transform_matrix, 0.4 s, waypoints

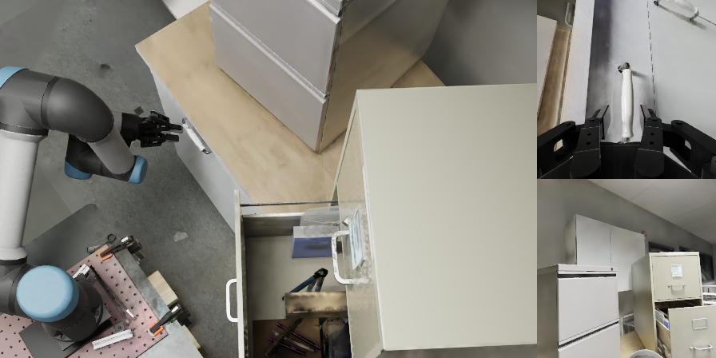R 479 285 -60, 76 -52 -40, -46 1 -89, 34. Camera 196 -540 1645, 22 30 -93, 80 -60 0
matrix: -0.464 -0.456 0.759 0.479 -0.857 0.012 -0.516 0.285 0.226 -0.890 -0.397 -0.060; gripper: 0.034

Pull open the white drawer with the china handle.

matrix: -0.464 -0.454 0.760 0.518 -0.857 0.013 -0.515 0.259 0.224 -0.891 -0.395 -0.080
